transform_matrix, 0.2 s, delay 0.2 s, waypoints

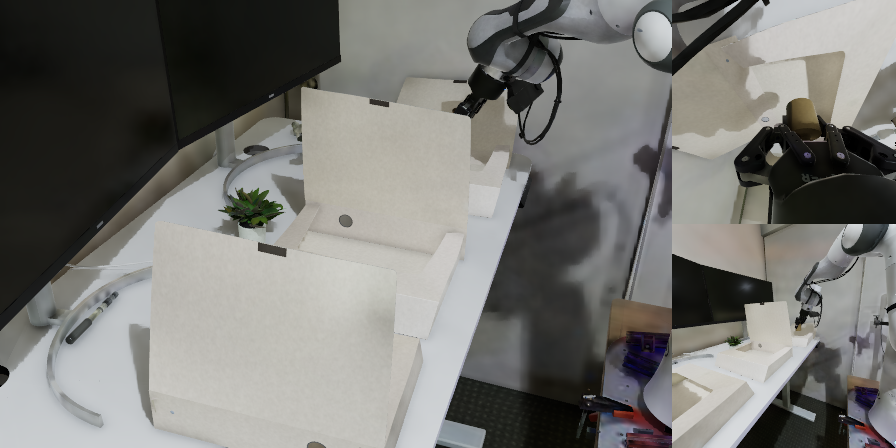R 521 -427 120, 45 -9 -89, 19 98 0, 53. Camera 242 1088 745, 30 -81 -50, -94 -35 1
matrix: -0.872 0.189 0.451 0.521 0.168 0.982 -0.086 -0.427 -0.459 0.000 -0.889 0.120; gripper: 0.053

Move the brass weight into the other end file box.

matrix: -0.849 0.169 0.500 0.542 0.146 0.986 -0.085 -0.441 -0.507 0.001 -0.862 0.084; gripper: 0.034
